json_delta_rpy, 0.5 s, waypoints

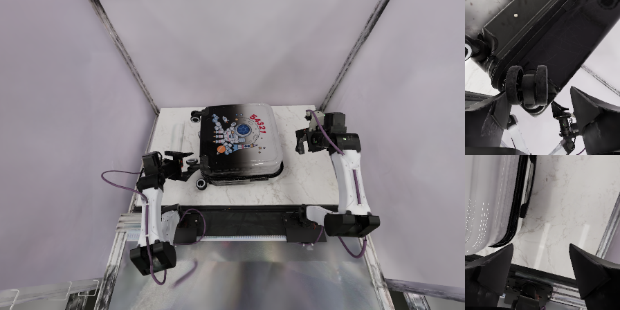R 271 -292 273, 61 17 -77, 26 -96 -1, 83. L 227 232 210, 68 -42 -59, 66 0 75, 83. Camera -169 13 963, 50 3 -87, 0 -100 -3

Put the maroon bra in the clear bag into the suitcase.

{"right": {"position": {"x": 0.0, "y": -0.4, "z": -0.3}, "rotation": {"roll": -0.1, "pitch": 0.0, "yaw": 0.1}, "grip": 1.00}, "left": {"position": {"x": -17.7, "y": -0.5, "z": -14.0}, "rotation": {"roll": -3.5, "pitch": 7.9, "yaw": 0.2}, "grip": 1.00}}
